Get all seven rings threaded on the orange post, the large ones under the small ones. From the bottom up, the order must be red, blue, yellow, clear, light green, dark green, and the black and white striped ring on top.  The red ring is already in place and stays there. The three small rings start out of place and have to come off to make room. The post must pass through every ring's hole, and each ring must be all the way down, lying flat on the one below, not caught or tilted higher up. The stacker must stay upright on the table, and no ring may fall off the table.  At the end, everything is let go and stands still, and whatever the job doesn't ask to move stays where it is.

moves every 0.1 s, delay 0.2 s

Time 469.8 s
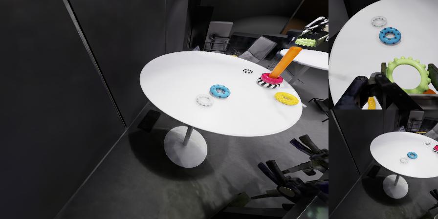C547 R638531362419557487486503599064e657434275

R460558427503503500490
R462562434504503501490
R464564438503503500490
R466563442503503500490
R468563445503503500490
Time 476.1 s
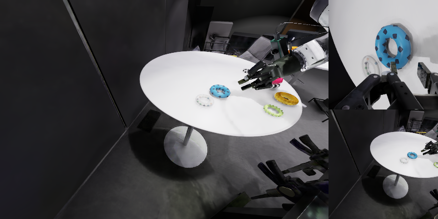C547 R589570350429569514568572487037e634431271

R497507504
R499504502
hold
hold
R501498499
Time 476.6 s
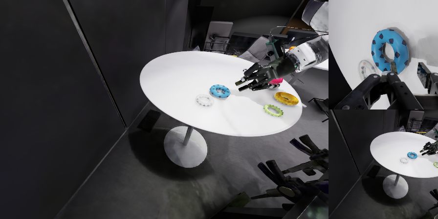C547 R588572352431571514569571486037e633432272

R501498499
R501498499
R501498499
R501498499
R501498499
R501498499
R501498499
R497501500
R492505501
R486510502
R481516503
R480519505
R481522506
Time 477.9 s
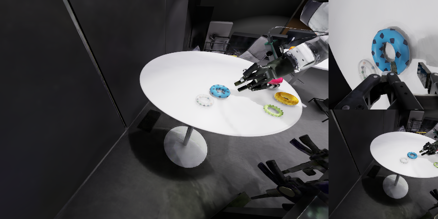C547 R586573351431571513570571487037e632433273

R485520507
R488518507
R490516507
R491514506
R493511505
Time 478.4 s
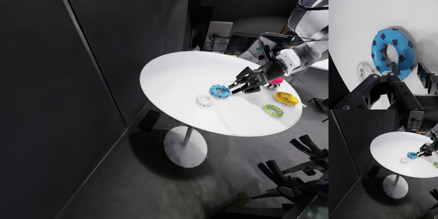C547 R582578352431571512570570486037e630436276

R494509505
R495508504
R496507504
R496507503502501501494
R496507503502501501494
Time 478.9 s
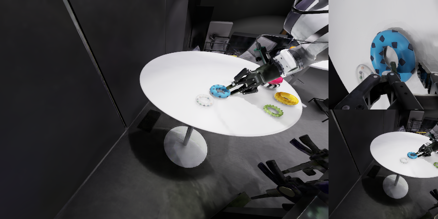C547 R581578352431571512570570486037e630437277

R497507502502500500495
R498505502
R499503502
hold
hold
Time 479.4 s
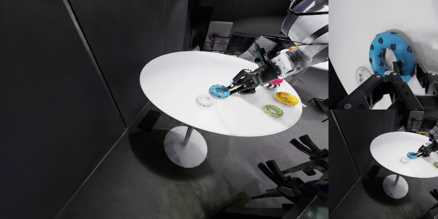C547 R580580353430571514569571486031e629438277

R501502499
R501502499
R501502499
R501502499500500500469
R501502499500500500469
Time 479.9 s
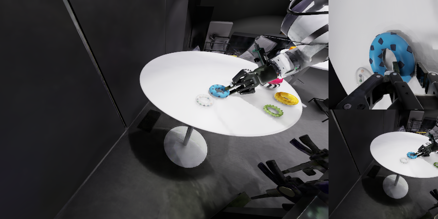C547 R580580353430570514569571486031e629438278

R501501499500500500471
R501501499499500500471
R501501499499500500471
hold
hold
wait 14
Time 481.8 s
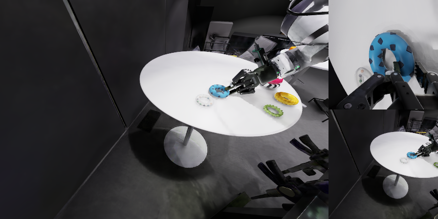C547 R580580353430570514569571486029e629438278

hold
R501495499
R501489499
R506475500
R510462502501499500490
R521443505501498501490
R528425508502496502490
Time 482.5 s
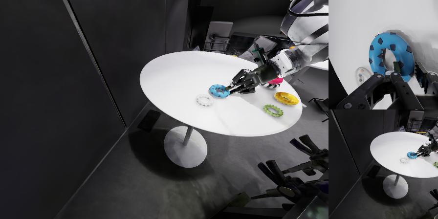C547 R581579354431572512570570485029e630437276

R534408510502495503490
R538398510503495504490
R540395508503495504490
R539396506502494504490
R542401507502493504490
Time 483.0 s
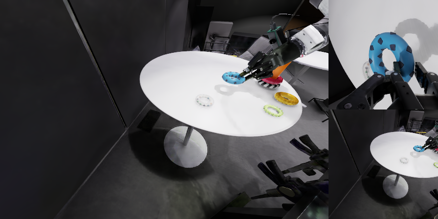C547 R598554360432573507572569490029e638428268

R543406510502493504490
R551417515502492504490
R557427519502491504490
R565445523502491503490
R569460528502491503490
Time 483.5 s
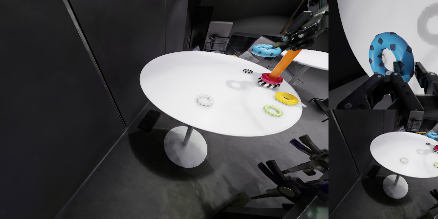C547 R618530364431572501572569496029e646424262

R571481531503491503490
R570497534503489503490
R561508533504489504490
R552512533504489504490
R535506527505491503490
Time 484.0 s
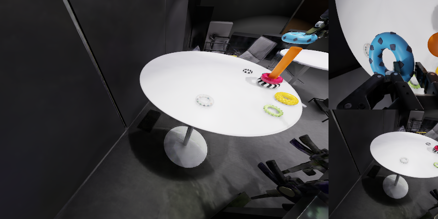C547 R648527370431572495572569499029e654430270

R522498523505492503490
R508488517505493502490
R501488513505495502490
R498488509505495502490
R497488507505496502490
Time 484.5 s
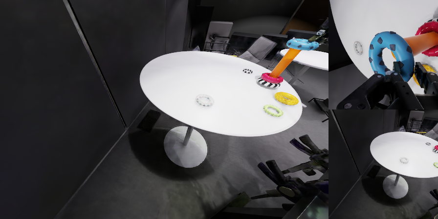C547 R659532376430571491571570502029e660440281

R497488506505496502490
R497488506505496502490
R497488505505497502490
R497488504504498502490
R497488503502499502490
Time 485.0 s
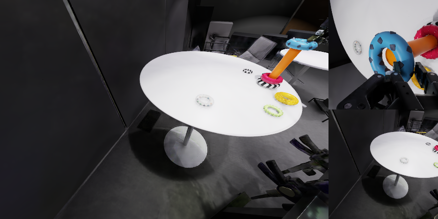C547 R659532377430571491571570506029e660441281

R497490502
R497493501
R497496500
R497498500
R498499499
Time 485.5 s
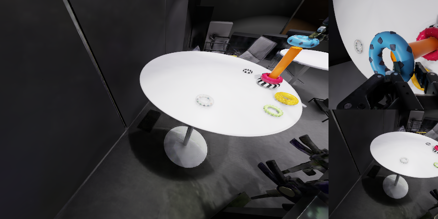C547 R659529378430571491570571508029e660441281

R498499499
R499499498
R499500498
R499500498
R499500498
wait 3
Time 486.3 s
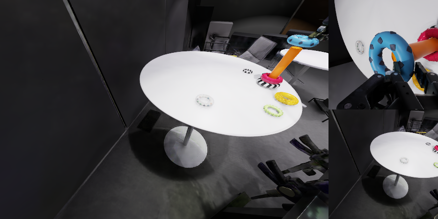C547 R658529377429570491569572508029e660441281

hold
hold
hold
hold
hold
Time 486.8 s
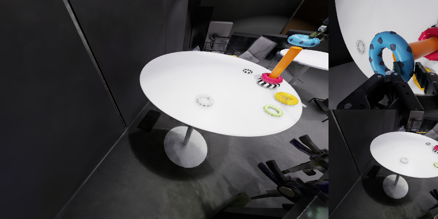C547 R658529377429570491569572508029e660441281

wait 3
R502504502
R504507503
R504512504
R504516504
R504520505
R503523505
R503528506
R502531507
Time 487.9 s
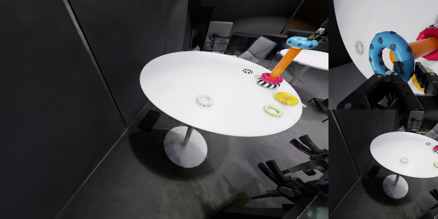C547 R659532377429570492570571506029e660442282

R503538508
R503545508
R504549507
R504552506
R504552505
